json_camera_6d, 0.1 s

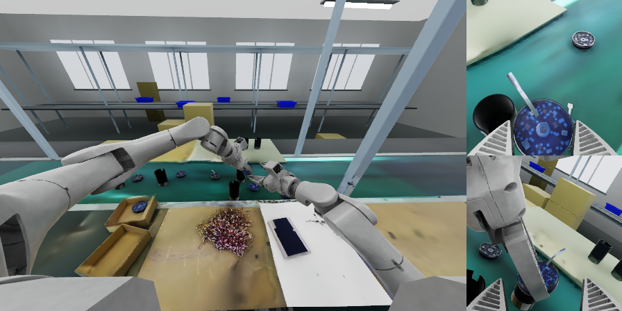R 114 78 665, -42 -14 90, 73 -63 24, 82. L 74 79 737, 42 41 81, 76 33 -56, 64. Base. Camera 573, 0 -87 -50
{"right": {"position": [0.114, 0.078, 0.665], "rotation": [-0.533, -0.760, -0.373, 0.735, -0.634, 0.242], "gripper": 0.082}, "left": {"position": [0.074, 0.079, 0.737], "rotation": [0.501, -0.848, 0.171, 0.756, 0.332, -0.565], "gripper": 0.064}, "base": [0.000, 0.000, 0.000]}

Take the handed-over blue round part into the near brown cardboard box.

{"right": {"position": [0.116, 0.078, 0.657], "rotation": [-0.532, -0.760, -0.373, 0.734, -0.634, 0.244], "gripper": 0.084}, "left": {"position": [0.074, 0.076, 0.738], "rotation": [0.501, -0.848, 0.171, 0.756, 0.332, -0.565], "gripper": 0.024}, "base": [0.000, 0.000, 0.000]}
